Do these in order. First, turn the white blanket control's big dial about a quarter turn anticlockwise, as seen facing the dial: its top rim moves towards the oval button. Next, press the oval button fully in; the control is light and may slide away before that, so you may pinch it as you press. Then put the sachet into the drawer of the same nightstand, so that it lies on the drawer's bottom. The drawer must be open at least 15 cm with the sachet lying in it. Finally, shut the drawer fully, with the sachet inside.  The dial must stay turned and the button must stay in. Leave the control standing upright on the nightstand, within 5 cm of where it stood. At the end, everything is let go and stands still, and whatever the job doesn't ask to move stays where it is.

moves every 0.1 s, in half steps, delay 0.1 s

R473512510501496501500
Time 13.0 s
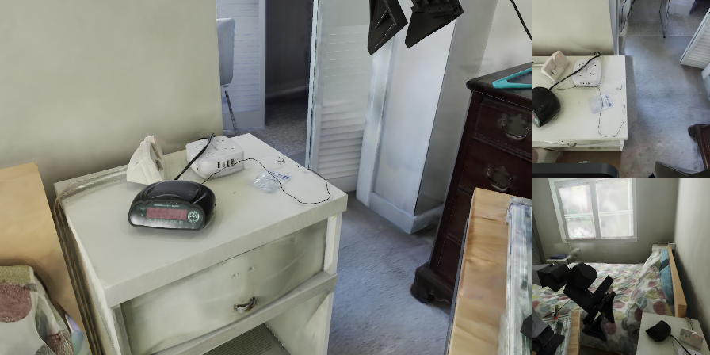C529 R541535408455568558580501560073

R448524519504492504500
R431542525503490503500
R448558510494492497500
R451574507489492494500
R444576512491492494500
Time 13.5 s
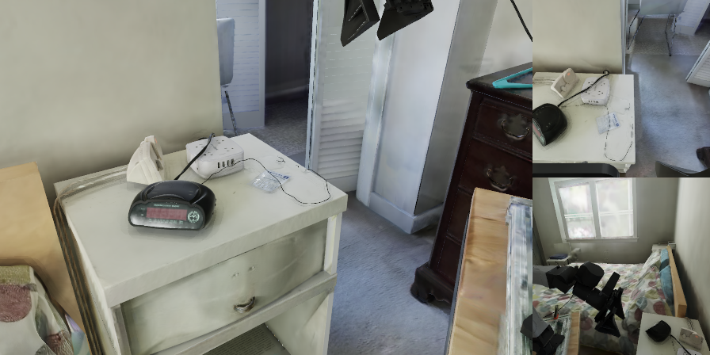C529 R531534414448560561577501564073

R428580516493488496500
R451578505490492493500
R453578505490492493500
R443576509493490496500
R428582513494488497500
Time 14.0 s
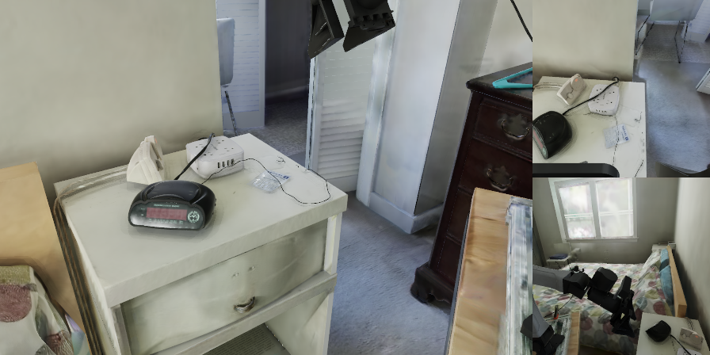C529 R519539419443557560573501569073

R449578503491490494500
R449574503491490494500
R439568508496488496500
R424574512497486497500
R439564505494488497500
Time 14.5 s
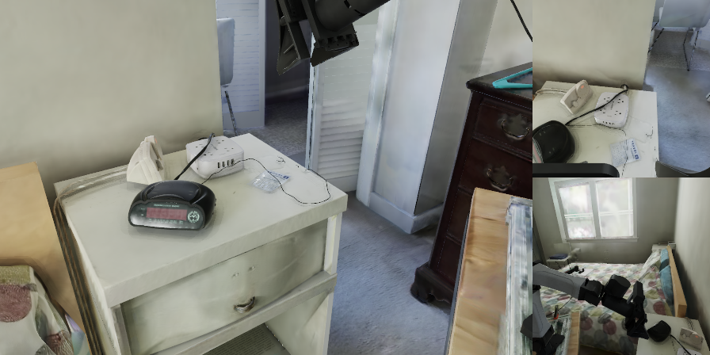C529 R507548424439554558569501572073

R439552508497486497500
R429542515501486501500
R414548519503482503500
R436554505499484499500
R441560503497484497500
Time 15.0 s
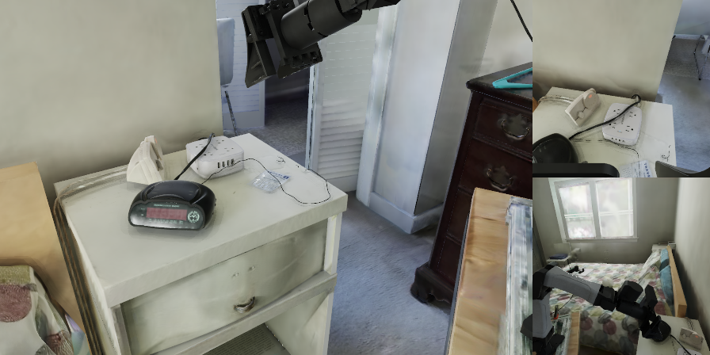C529 R494554429434551556565501576073

R432556509499484499500
R417558516503482500500
R435556503500484497500
R436560502499484496500
R431558508500484497500
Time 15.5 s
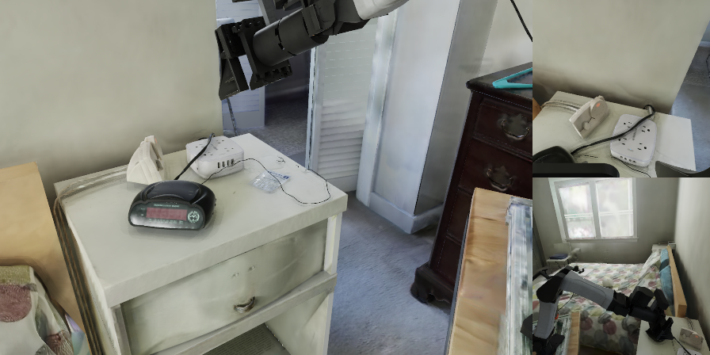C529 R482560433430548552560500580073

R421558515501484501500
R438560503500484497500
R446562498499486496500
R449554498500486497500
R450548499500486497500
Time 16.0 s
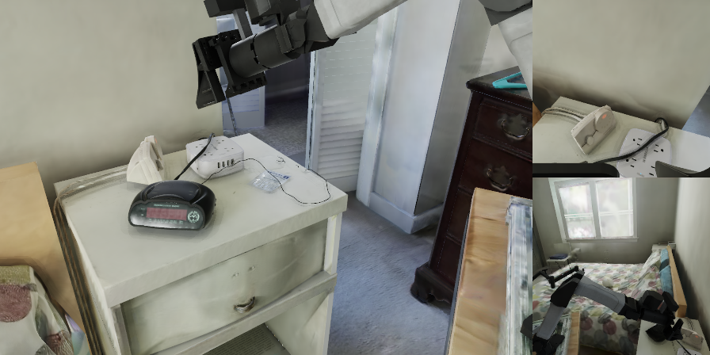C529 R471565438425544550555499583073

R458550495499488496500
R463550492499488496500
R467552490496490496500
R470550490496490496500
R472550489497490494500
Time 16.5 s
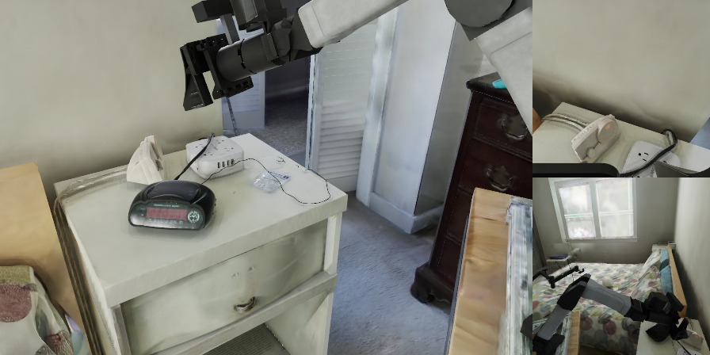C529 R465566440423542548552499585073

R472548489497490494500
R472550489497490494500
R477548486497492494500
R484548485497492494500
R486546483497494494500
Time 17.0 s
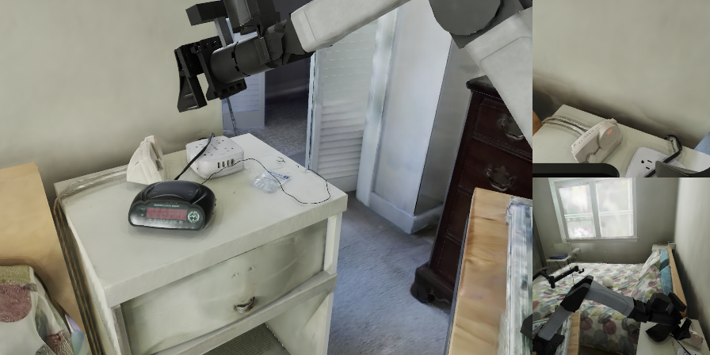C529 R462567441422541547551498586073

R489546483496494493500
R489550483494494492500
R490548485496494493500
R493544484494494494500
R497528489496496496500
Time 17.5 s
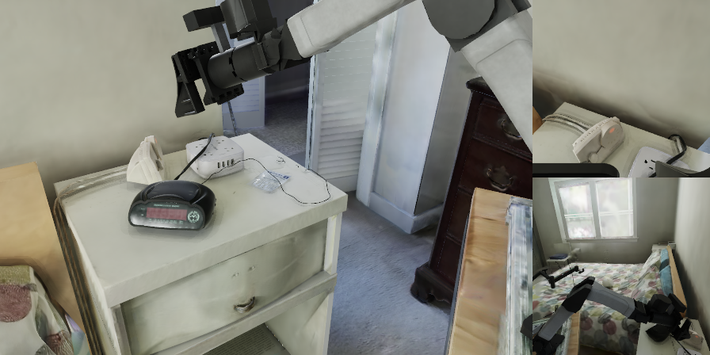C529 R461571440422542546550498587073

R500512494
R501506499
R501504499
R501504499
R501504499
R501504499
R501504499
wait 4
R476510516506502508484
R451516530511502517484
R454516527509502514495
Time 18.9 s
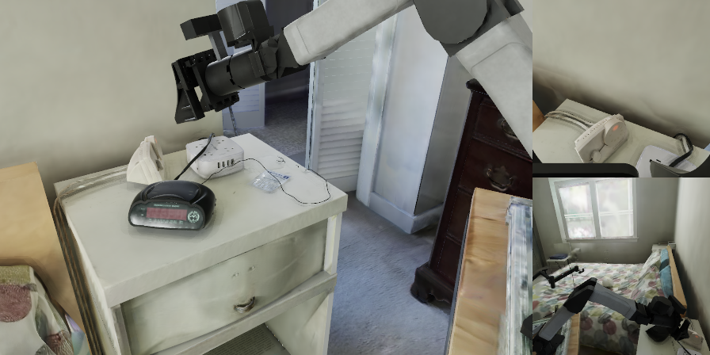C529 R458573440420540545548498588057

R451512530510504515488
R438492543516506524482
R447476540514508523500
R448488539511508523489
R441492546514508525481
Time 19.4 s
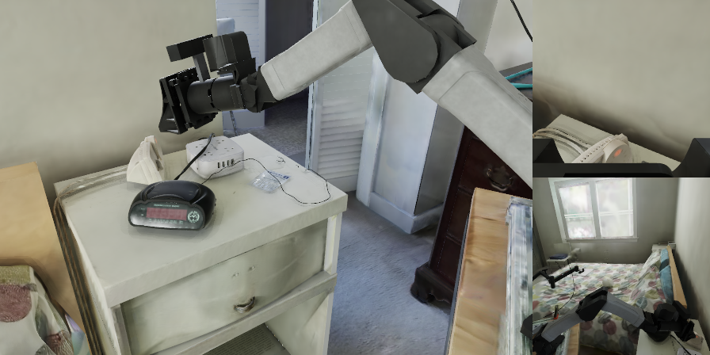C529 R447580445416529546548496588036

R454490539510508521495
R456502536509508520491
R448498541513510524485
R456498536511508523500
R478508523506508514500
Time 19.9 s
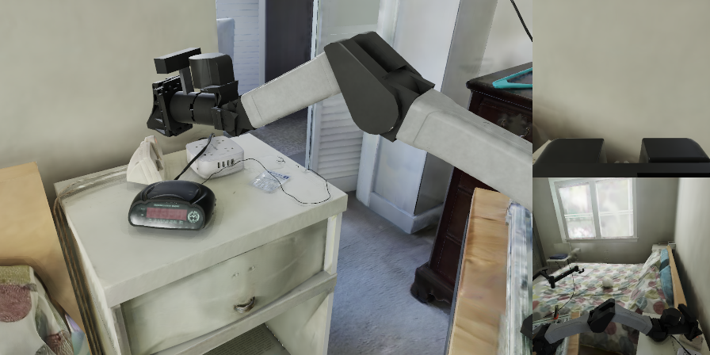C529 R436583453414514550550495587009

R492510514503506508500
R499502513503506508500
R501512510501506507500
R503524508499506504500
R503524508497506503500
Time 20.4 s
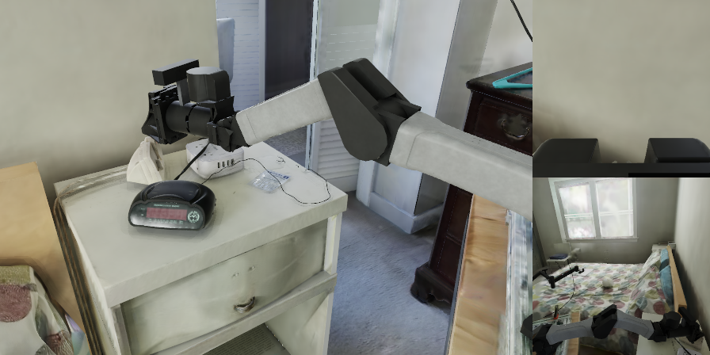C529 R434585454414509551551495586010

R503524506
R504522504
R504524504
R507524493
R510522482
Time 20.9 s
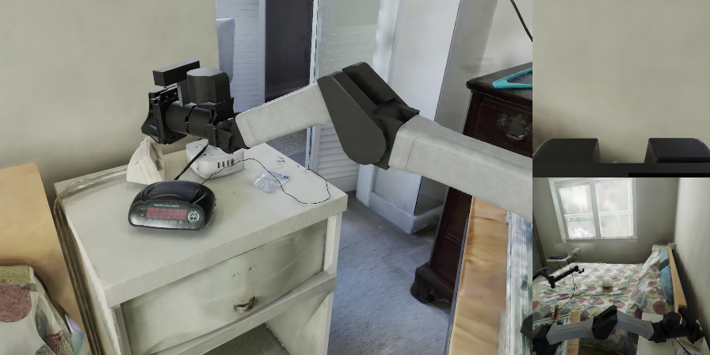C529 R434585454415507552552496586010

R511524472496502496500
R512524465493502490500
R512524465494500492500
R512522467494500492500
R511522472494500492500
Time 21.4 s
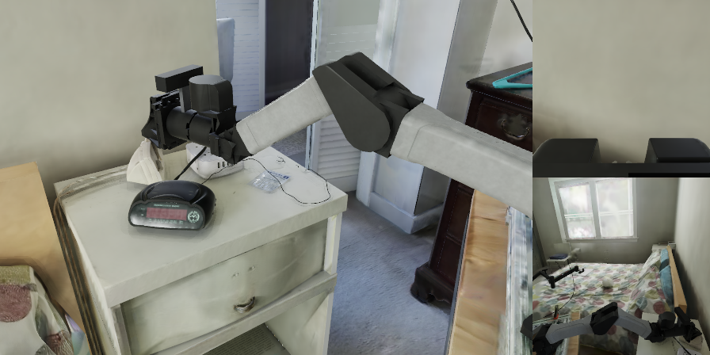C529 R435585451415504553553496585010

R505522475493500490500
R504522473494498492500
R507520470494498492500
R507520467494498492500
R507520467494498492500
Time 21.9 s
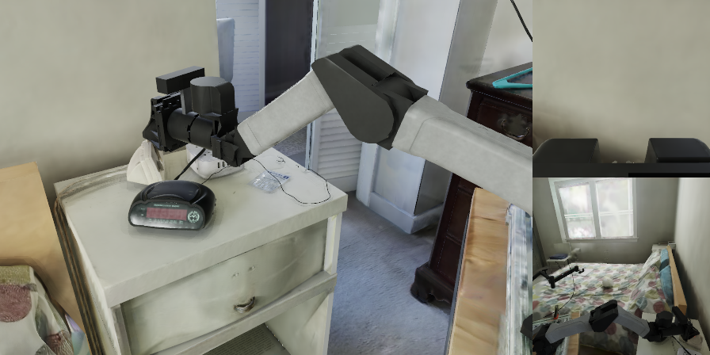C529 R436585448416504554554496584010

R505520475494498492500
R506520480494498492500
R506520486494498492500
R508518489494500492500
R510518490494500492500
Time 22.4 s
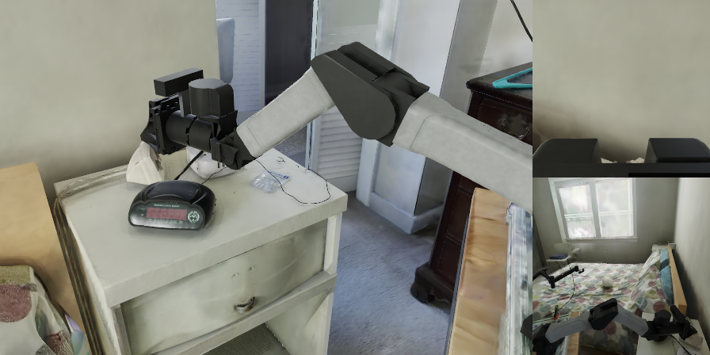C529 R436585446416504553553496585010

R508518489494500492500
R507518493496500493500
R506516497497500494500
R506516500
R506514500
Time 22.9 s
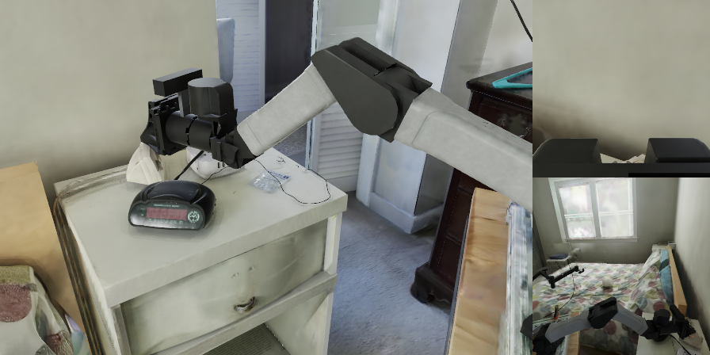C529 R436586444415506553553496585010

R504514501
R504514501
R503512503
R503512503
R503510503
R503510503
R503510503
R503510503
R503508503
R503508503
R501510501
R501508501
R501508501
R500508500
R500508500
R500508500
R500508500
R500508500
R500508500
R501466499501500504500
R501426499506500508500
R501388499509500514500
R499352501513500518500
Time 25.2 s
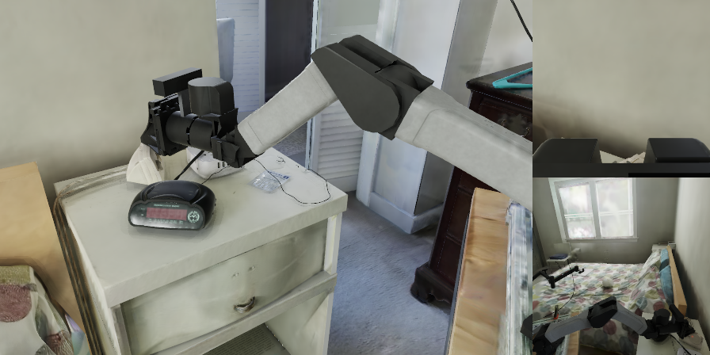C529 R436586443415508552552496585010

R497352506513502521500
R493354507514502523500
R492354509514502523500
R492354509514502523500
R492354509514502523500
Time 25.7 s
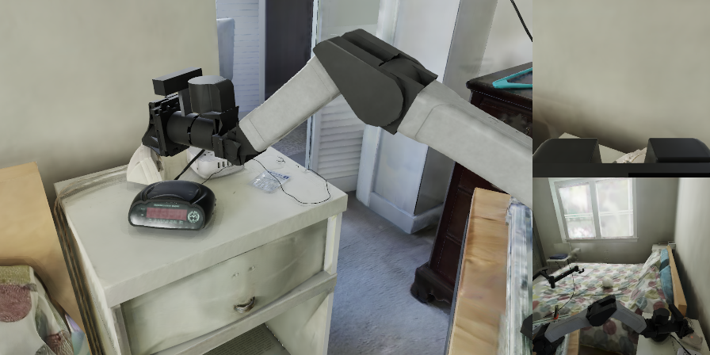C529 R437586442415510552551496586010

R490354510516502524500
R490354510516502524500
R494338503513506524500
R496354501511504523500
R503364497507508518500
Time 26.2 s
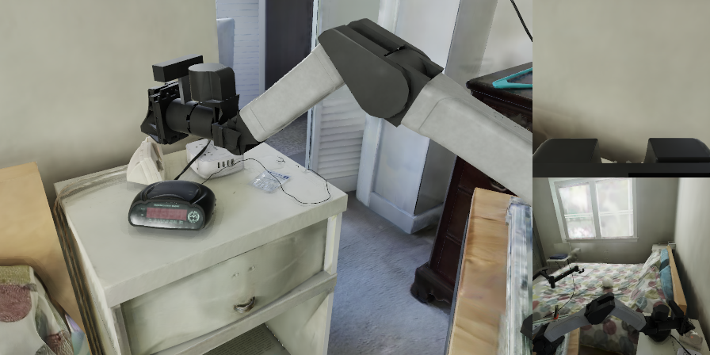C529 R437577443416505553553496585010

R514422480496518507519
R524468462483530497519
R525490449474536492523
R524490442473540493513
R525480449475542500521
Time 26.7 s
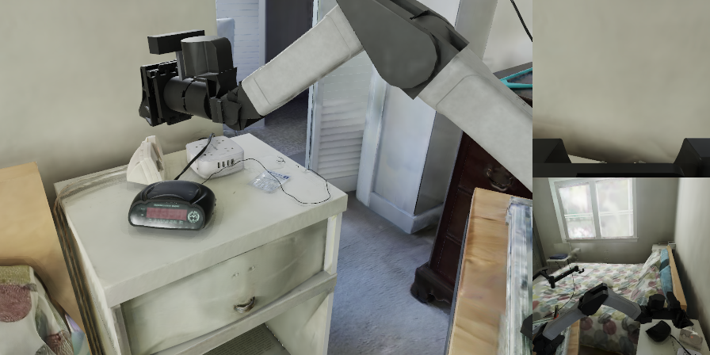C529 R442571439425514565565499576041

R531472460476546502512
R530482473476544504515
R522488480480542509507
R513488484485534513505
R500478489487528516507
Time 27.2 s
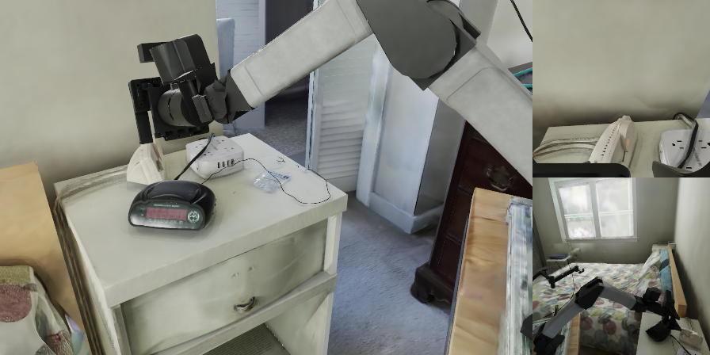C529 R450578431446535577583503556067

R491472492492522517507
R484470493494518517500
R482476493494514514500
R482484490494510511500
R479490490494508511500
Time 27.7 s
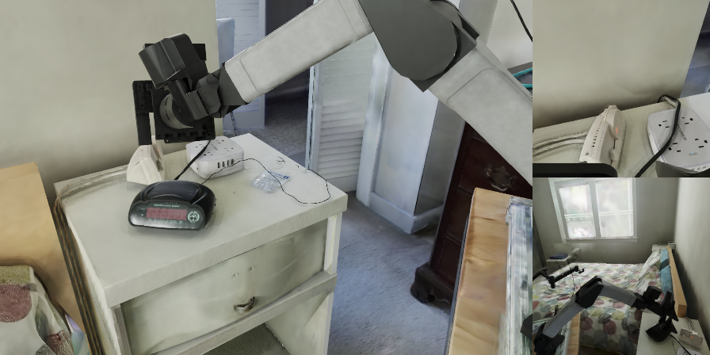C529 R453580430457540581590508544075

R480500489494508509500
R480502489496506510500
R477502492497504509500
R480506492499502507500
R479506493
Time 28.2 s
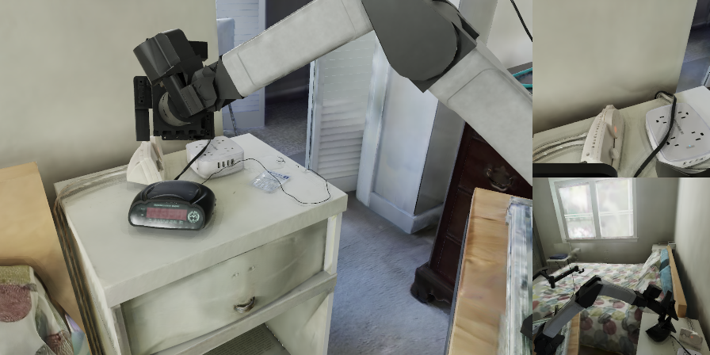C529 R453579429461542582592511539075

R477506492
R477506492
R482508493
R489508494
R494506500
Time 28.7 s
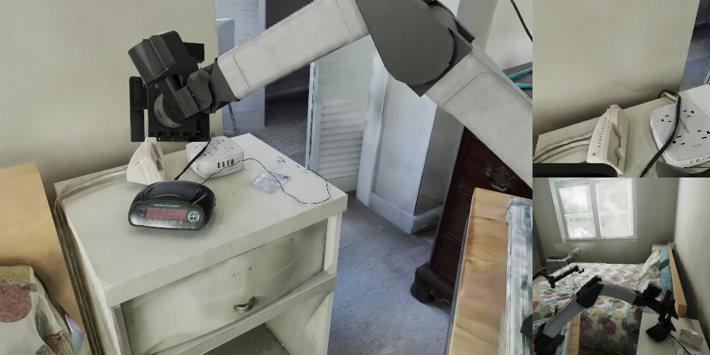C529 R451579428460541582591513538075

hold
R497496503
R500496503
hold
hold
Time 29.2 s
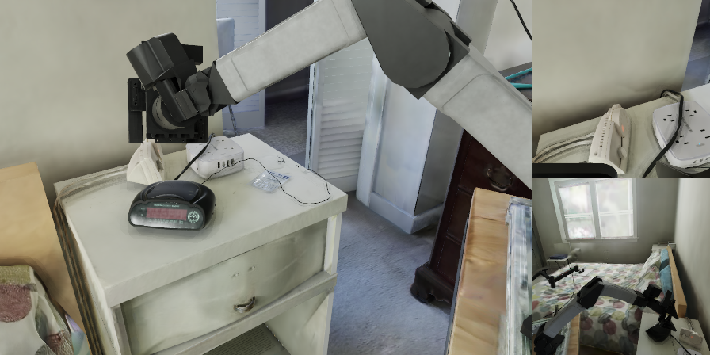C529 R450579428459541582591513539075

hold
R482518516
R463534529503502500500
R470536524
R480548523501502493500
R480540526503502494500
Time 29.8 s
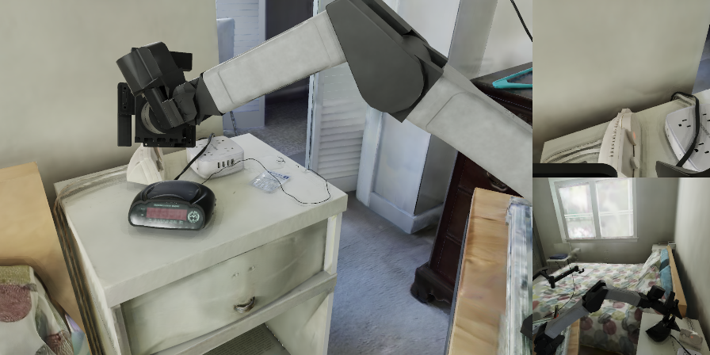C529 R444583431459539582591515539075

R476528530
R492518523
R500522517503502494500
R504524513
R504526513
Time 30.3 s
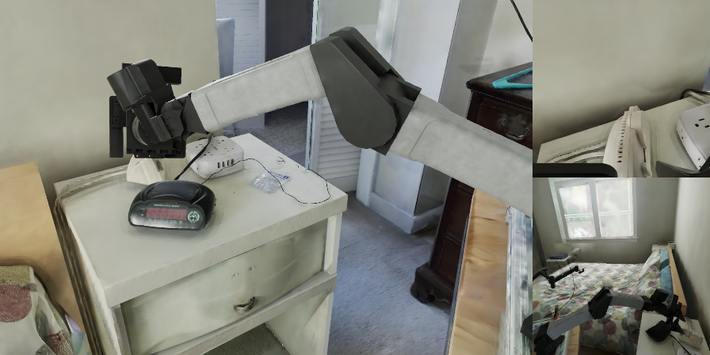C529 R439588433458537583591515539075

R506524511500502494500
R506522511
R507518510
R507520510
R506524508
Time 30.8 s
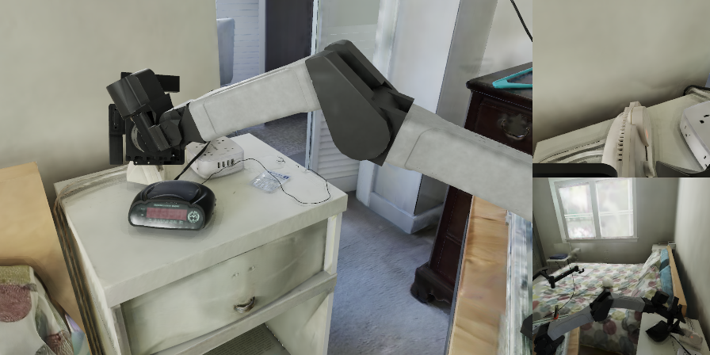C529 R438592434458537583591515539075

R506524508
R507518510
R509512508
R509504508
R509504508
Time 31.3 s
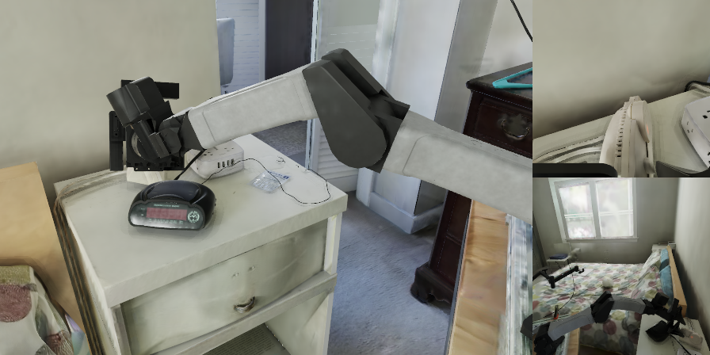C529 R438595434459538583591514539075

R509504508
R509504508
R507502507501502496495
R506504506501502496495
R506504506500502497493
R506504503501500499493
R506504503500500500493
R504506501499500499493
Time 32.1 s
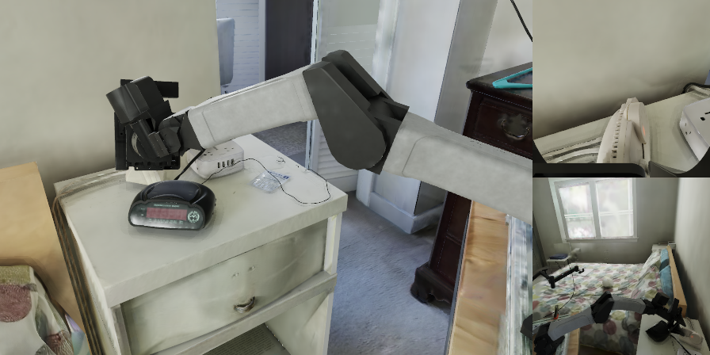C529 R438594435459537584591513538059

R506508500497500497493
R503504500499500499493
R500502500500500500493
R500502500500500500495
R501502499500500500493
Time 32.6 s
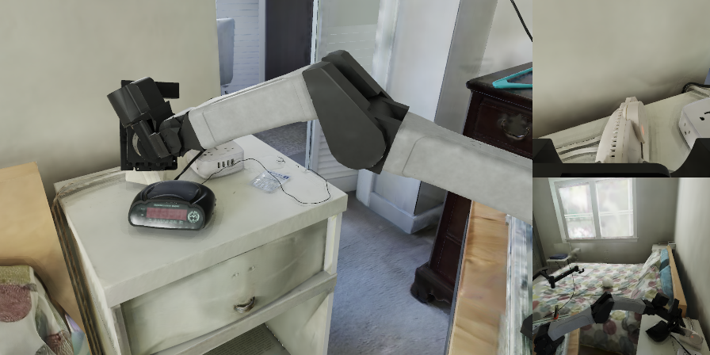C529 R439595435460538584592513538044

R501502499500500500495
R501502499500500500495
R501502499499500499531
R501502499499500499531
R500500500500500500520
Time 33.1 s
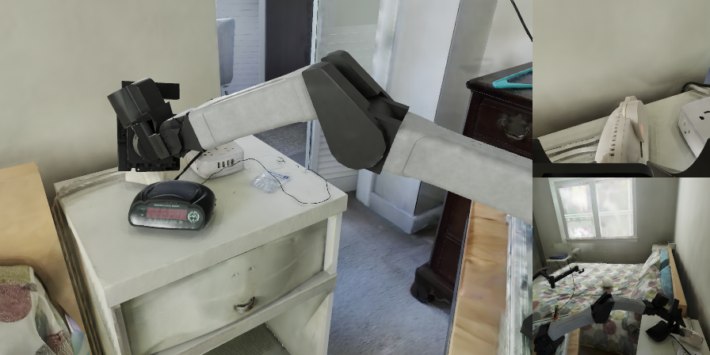C529 R439595435460538584592513538064

hold
R497496500
R497492500
R497492500
R497492500
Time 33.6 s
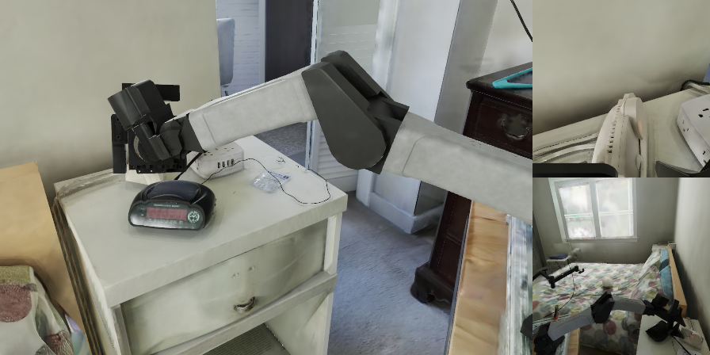C529 R439596435460538583592512538074

R497494500
R497494500
R497494500
R497494500
R499494501
R497494500
R497494500
R497494500
R497494500
R497494500
R499494501
R501446499506500508500
R503398497510500515500
R515370487510498515500
R518338481513498518500
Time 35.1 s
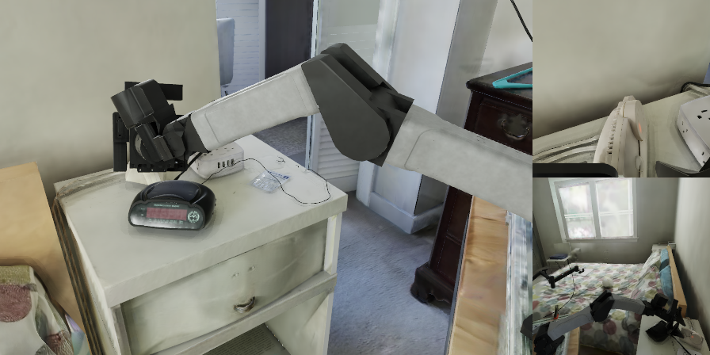C529 R440593434459535584591515538074

R535364464509494511500
R551412449504492501500
R560462442500492492500
R559498432497488486500
R557508422496486484500
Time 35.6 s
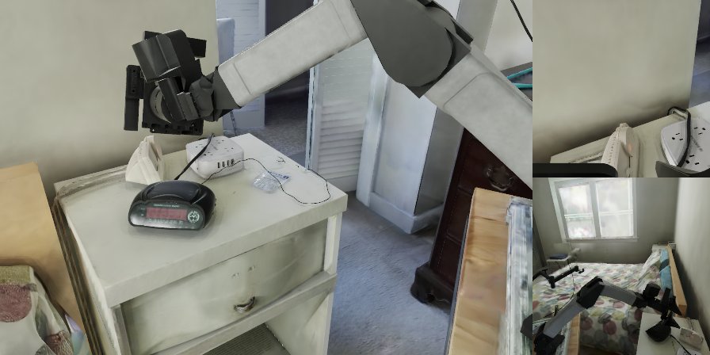C529 R449574430457529585590518540074

R555498416497484486500
R532480433499486493500
R531472435499486496500
R539476432499484496500
R553484423499484493500
